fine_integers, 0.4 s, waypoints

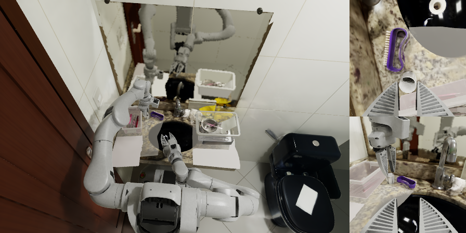R 486 38 101, 86 34 -37, 37 -93 0, 41. L 675 201 64, 12 5 -99, -98 17 -11, 34. Camera -169 -42 1303, 56 3 -83, 8 -100 2
48613,3815,10094,-24005,-4609,-16239,4106,67499,20121,6423,-19498,23096,-598,3422

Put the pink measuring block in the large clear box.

48613,3815,10094,-23997,-4619,-16239,4046,66601,20206,15108,-15391,24815,1681,3365
